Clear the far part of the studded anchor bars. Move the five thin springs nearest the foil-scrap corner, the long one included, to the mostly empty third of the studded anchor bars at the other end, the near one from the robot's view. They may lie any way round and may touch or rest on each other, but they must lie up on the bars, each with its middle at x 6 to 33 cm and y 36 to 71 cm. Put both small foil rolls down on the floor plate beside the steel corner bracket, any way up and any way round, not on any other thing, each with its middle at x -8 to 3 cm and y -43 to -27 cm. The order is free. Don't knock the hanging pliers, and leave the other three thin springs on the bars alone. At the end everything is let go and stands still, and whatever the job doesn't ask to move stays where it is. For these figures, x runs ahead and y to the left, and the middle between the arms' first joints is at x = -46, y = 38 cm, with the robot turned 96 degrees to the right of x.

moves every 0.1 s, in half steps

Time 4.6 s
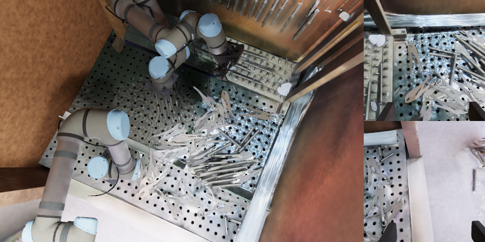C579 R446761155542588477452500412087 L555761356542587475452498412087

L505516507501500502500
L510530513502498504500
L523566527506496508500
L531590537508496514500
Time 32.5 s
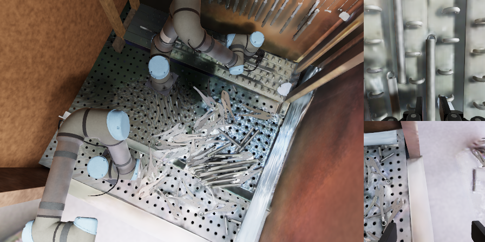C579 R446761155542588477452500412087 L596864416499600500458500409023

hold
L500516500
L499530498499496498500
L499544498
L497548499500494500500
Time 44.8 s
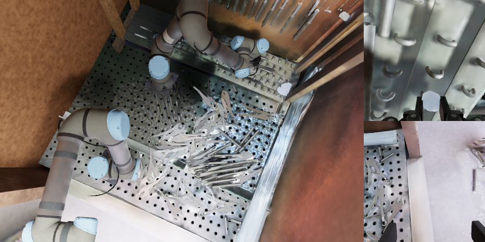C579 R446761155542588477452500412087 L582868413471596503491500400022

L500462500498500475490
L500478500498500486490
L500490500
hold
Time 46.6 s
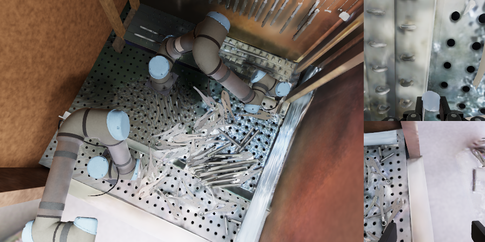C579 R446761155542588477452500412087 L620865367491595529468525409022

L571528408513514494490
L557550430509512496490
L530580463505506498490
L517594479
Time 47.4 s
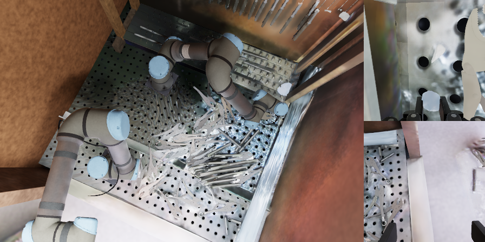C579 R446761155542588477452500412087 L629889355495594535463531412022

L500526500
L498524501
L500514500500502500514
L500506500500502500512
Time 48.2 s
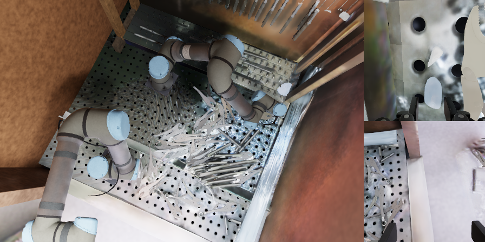C579 R446761155542588477452500412087 L629893355496594535462531413035

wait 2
L500484500
L500468500
L500432500
L502408499
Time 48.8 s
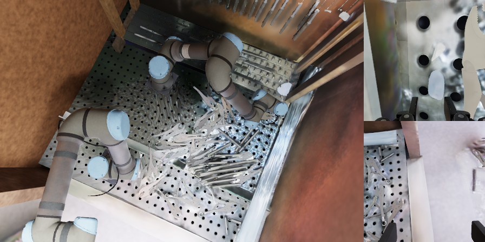C579 R446761155542588477452500412087 L629886355495594535462531413035

L502384499
L502380499
L500398520497500499488
L502420540495500498488
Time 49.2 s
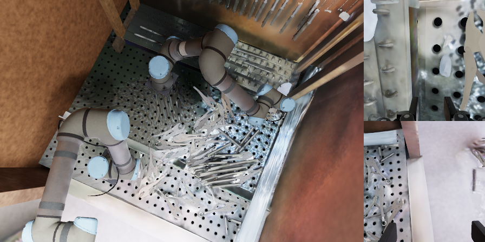C579 R446761155542588477452500412087 L629866357496594534463530412028

L500458585489502496489
L499478614485504496500
L497496639482504495500
L498500641481504495500
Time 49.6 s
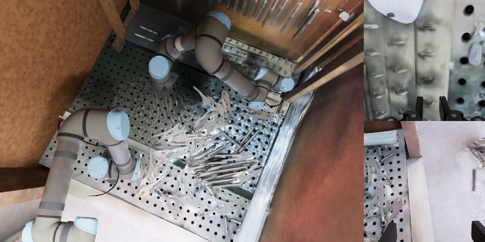C579 R446761155542588477452500412087 L629862377499597525461523411023

L498504645482502493500
L500504644480502494500
L498502632482502495500
L499502618485504496500
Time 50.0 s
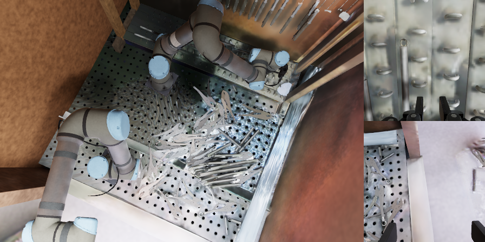C579 R446761155542588477452500412087 L629863402503599514461514409023

L499502583490502498500
L500500559492502497500
L500500526
L499500513
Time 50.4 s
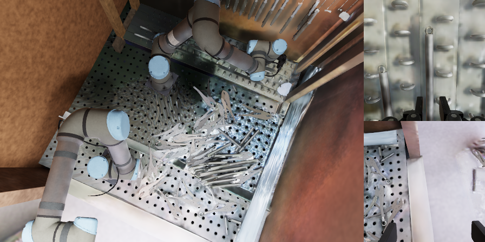C579 R446761155542588477452500412087 L629864412504599509460510409023

hold
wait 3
L501514502
L501528502500498500500
L502544504
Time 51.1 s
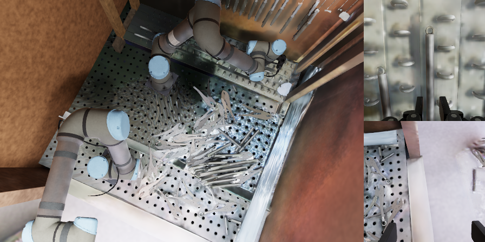C579 R446761155542588477452500412087 L629866412505599509460510409023

L502550504
L502546504
L500542504
L499528503
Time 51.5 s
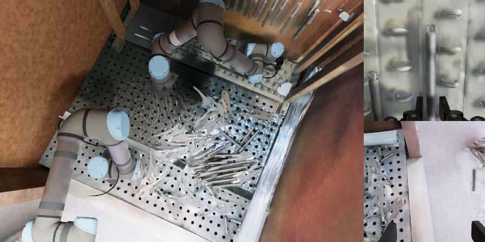C579 R446761155542588477452500412087 L629874413504599509461510409023

L499522503
L500512500501500502477
L498508501501500502477
L500504500500500500478
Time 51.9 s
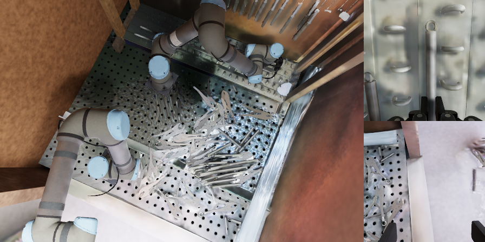C579 R446761155542588477452500412087 L629876413504599509461510409012

L500502500500500500488
L500502500500500500488
L498502501500500500488
hold
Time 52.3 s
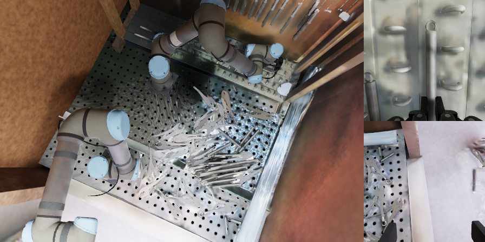C579 R446761155542588477452500412087 L629876413504599509461510409012

L500490500
L498478501
L500458500
L502446499
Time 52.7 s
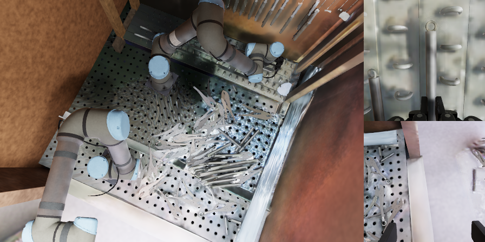C579 R446761155542588477452500412087 L629872413504599509461510409012

L504448498
L502456499
L504474500
L502486499
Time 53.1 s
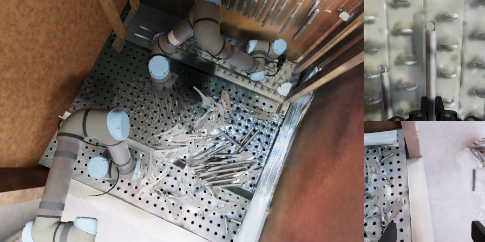C579 R446761155542588477452500412087 L629865413504599509461510409012

L502496499
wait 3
L485498506
L471498515
L437498532502500499490
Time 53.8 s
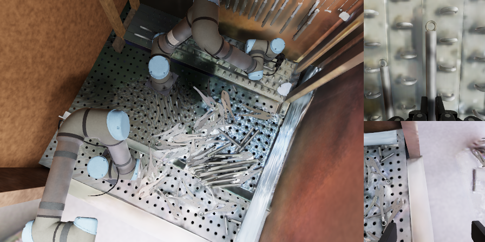C579 R446761155542588477452500412087 L625865415504599509461510409012

L414498544
L383498557504500498490
L372498562
L363498566504500498490
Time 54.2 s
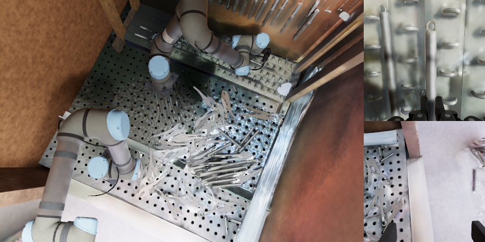C579 R446761155542588477452500412087 L605865425505599511461512409012

L363498566
L363498566504500498490
L363498566
L365498565505500498490
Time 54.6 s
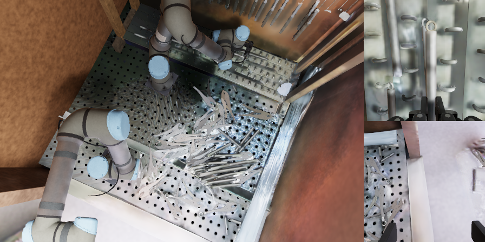C579 R446761155542588477452500412087 L580864437506599513461514409012

L366498567
L363498566
L364498568504500498490
L362500564
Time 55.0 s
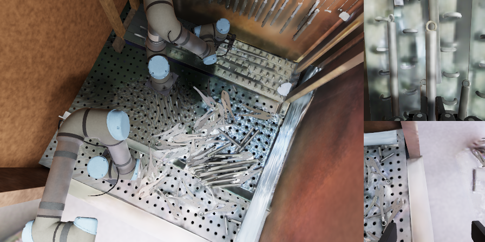C579 R446761155542588477452500412087 L555864449507599515461517409012

L363500566
L363498566504500498490
L363498566
L363498566504500498490
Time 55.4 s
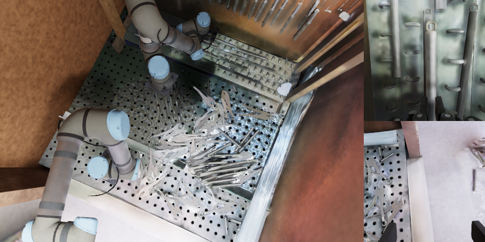C579 R446761155542588477452500412087 L530864461508598517461519410012

L363500566504500500490
L364498564
L362500564504500498490
L362498564
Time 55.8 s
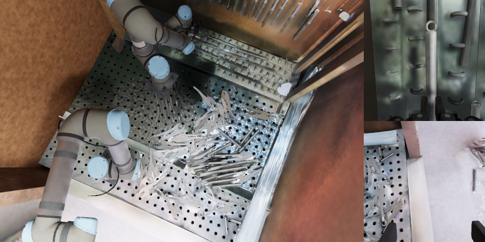C579 R446761155542588477452500412087 L505863473508598519461521410012

L362500564504502498490
L362500564
L364500568504500498490
L364498568
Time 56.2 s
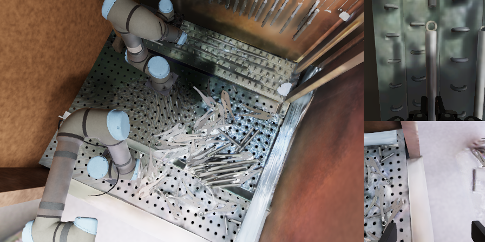C579 R446761155542588477452500412087 L480863484509597521461523411012

L365498565504500498490
L376500561
L386504554
L415508541502500499490
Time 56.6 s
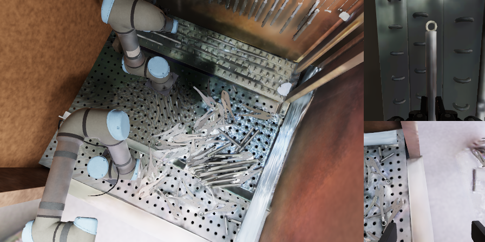C579 R446761155542588477452500412087 L457863495510597523461525411012

L437514530
L464524518
L476534515
L490542507
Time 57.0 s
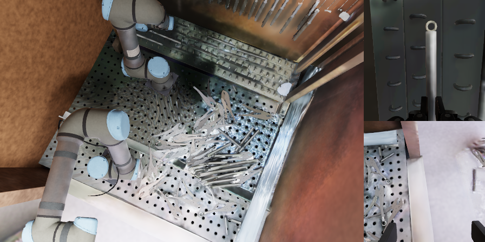C579 R446761155542588477452500412087 L450868498510597523461525411012

L497544503
L500536500
L499528498
L500512500500500500514
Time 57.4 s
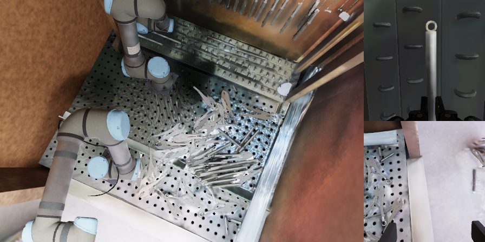C579 R446761155542588477452500412087 L450874499510597523461525411012

L499506498500500500511
L500500500500500500511
hold
hold
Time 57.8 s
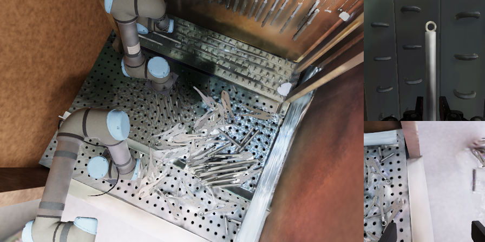C579 R446761155542588477452500412087 L450874498510597523461525411022

hold
hold
L498482496
L496464491
L507446482
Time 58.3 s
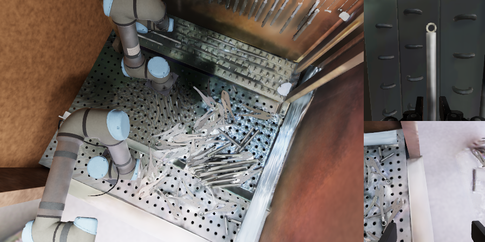C579 R446761155542588477452500412087 L450870498510597523461525411022

L517446475
L563458459
L595474448
L631490436500498500500
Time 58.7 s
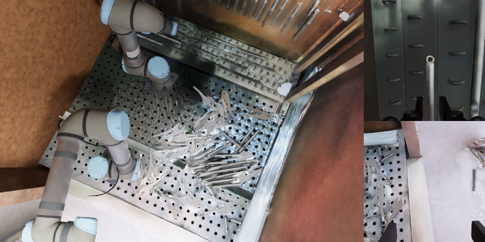C579 R446761155542588477452500412087 L462863490510597523461525411022

L638496436
L647500436
L647500436500498500500
L646500434
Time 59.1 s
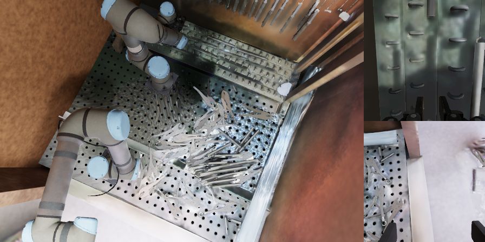C579 R446761155542588477452500412087 L485863480510597524462526411022

L646500434498496501500
L646502434
L646500434496496502500
L646500434496498502500
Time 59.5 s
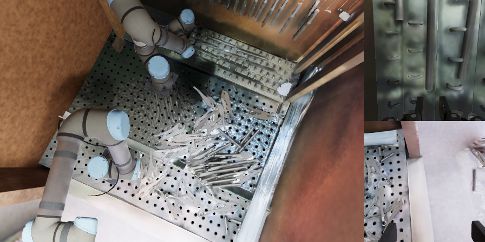C579 R446761155542588477452500412087 L515863466509597522464524410022

L647500436495498502500
L647502436495498502500
L647500436493498503500
L646500434493498503500
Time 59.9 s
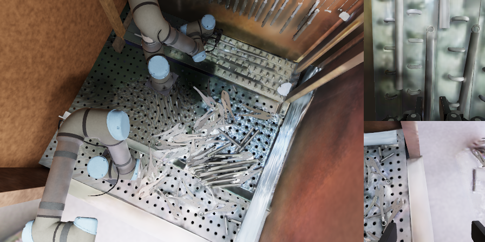C579 R446761155542588477452500412087 L542863455507598518465520408022

L646500434491498504500
L646502434491498504500
L646502434491498504500
L635502439493498503500
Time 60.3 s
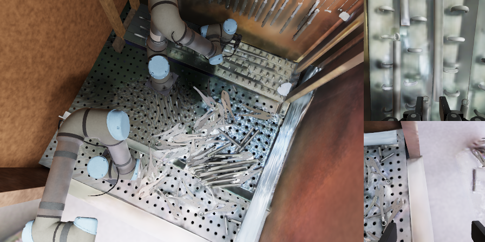C579 R446761155542588477452500412087 L569863443505599513466514407022

L624502444493498503500
L589502459
L565502469
L529502485
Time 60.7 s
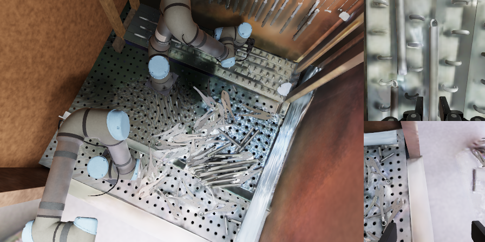C579 R446761155542588477452500412087 L585863436503599510466511406022

L513500494
hold
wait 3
L486512504
L474524505498502501500
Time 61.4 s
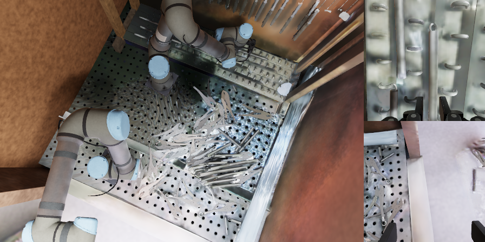C579 R446761155542588477452500412087 L584864436503599510466511407022

L465538509
L465546509
L477548508
L490544507
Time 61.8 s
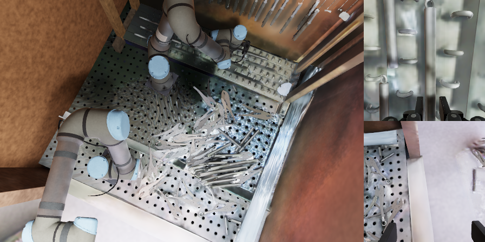C579 R446761155542588477452500412087 L579871437503599510465510407022

L502532504
L499524503
L500514500500502500477
L498508501500502500477
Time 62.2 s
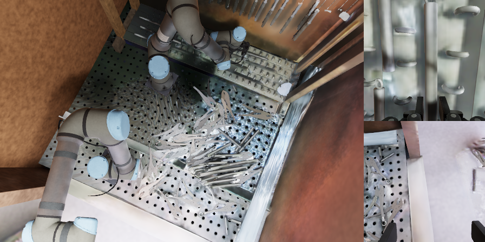C579 R446761155542588477452500412087 L579875438503599510465510407018

L500504500500500500478
L497502499500500500486
L497502499500500500486
L497502499500500500486
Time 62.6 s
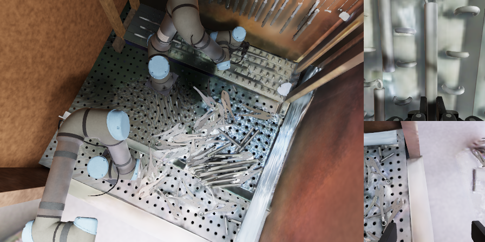C579 R446761155542588477452500412087 L579875438504599510465510407014

hold
hold
L498490501
L498478501
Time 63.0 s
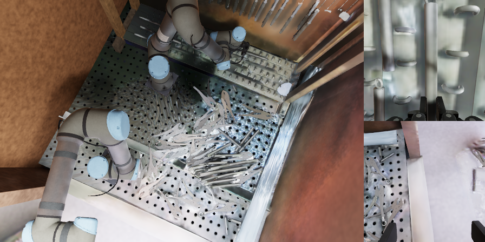C579 R446761155542588477452500412087 L579874438503599510465510407014

L500460500
L502448499
L502450499
L502458499
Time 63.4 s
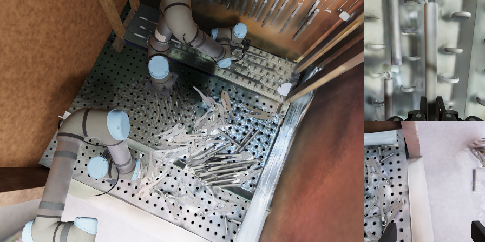C579 R446761155542588477452500412087 L579866438503599510465510407014

L504476498
L504488500
hold
hold
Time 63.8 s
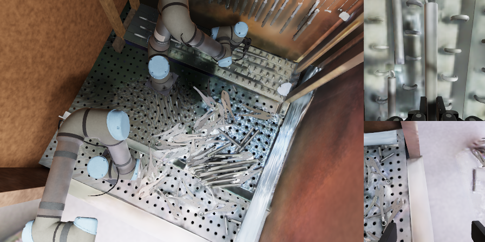C579 R446761155542588477452500412087 L579864438503599510465510407014

hold
L484500503
L466500506498502501490
L423498514495502502490
L395498520493502503490
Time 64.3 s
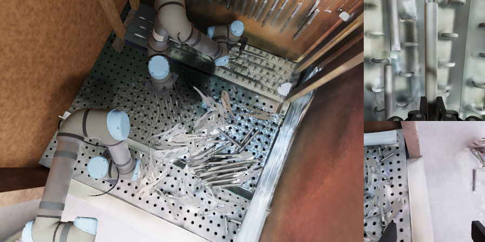C579 R446761155542588477452500412087 L571864439503600508464508407014

L363498525492502501490
L352498525492502501490
L344496527490502502490
L344496527491502504490
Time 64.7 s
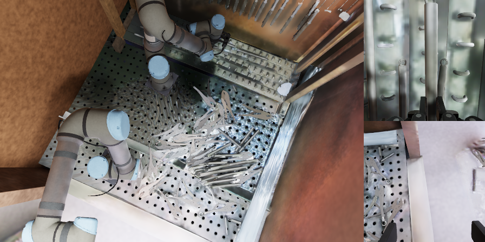C579 R446761155542588477452500412087 L544864444501600502463502407014

L343498529489502505490
L343498529491502504490
L343498529491502504490
L344498527491502504490
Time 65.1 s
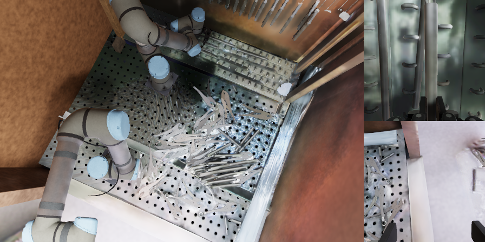C579 R446761155542588477452500412087 L515863450498600496462496408014

L344498527491502504490
L344498527491502504490
L350498526491502504490
L358500525491502504490
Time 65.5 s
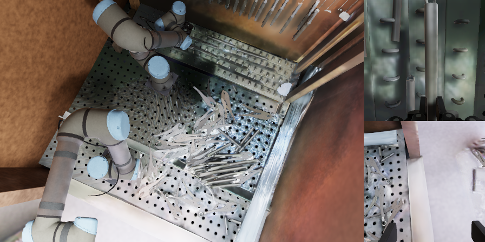C579 R446761155542588477452500412087 L487863454496599490461489409014

L392506517493502503490
L419510514
L451522508496502502490
L466532506
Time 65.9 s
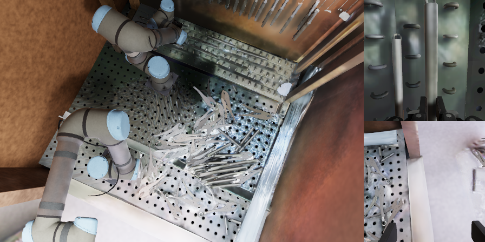C579 R446761155542588477452500412087 L473865457494599488460486409014

L486544502
L494548501
L497538499
L497528499
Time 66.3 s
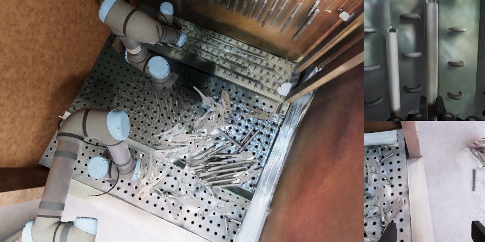C579 R446761155542588477452500412087 L472873457494599487460486409014

L499512498500500500514
L499506498500500500509
L499498498500500500509
hold
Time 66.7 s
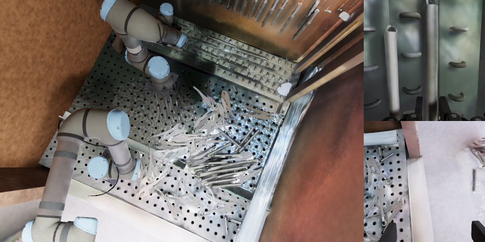C579 R446761155542588477452500412087 L472874457494599487460486409022

hold
hold
hold
L502484504
L502466505
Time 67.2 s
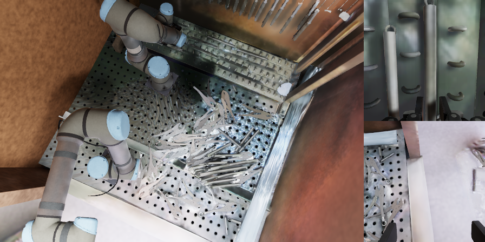C579 R446761155542588477452500412087 L472872457494599487460486409022

L515448504501500497500
L525444502
L567456488502498488500
L600470478502496484500
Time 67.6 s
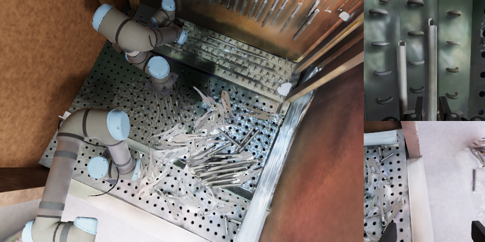C579 R446761155542588477452500412087 L479864457498599488460488409022

L634490463501496478500
L644498461503496477500
L651504456502496475500
L651502456502496475500
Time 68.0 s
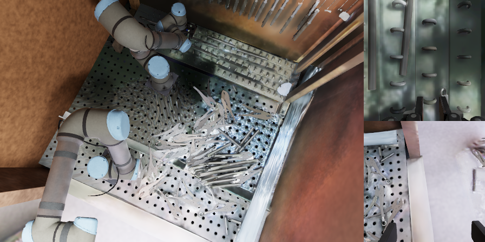C579 R446761155542588477452500412087 L506863450514599490461496408022

L649502457503498477500
L651502456503498477500
L649504457503498477500
L649504457502498475500
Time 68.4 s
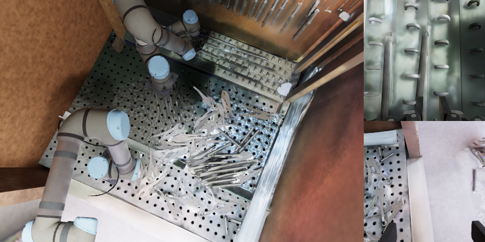C579 R446761155542588477452500412087 L533863442529595492463503407022

L650504459502500475500
L653502460505500476500
L653502466503500477500
L654502472503500477500
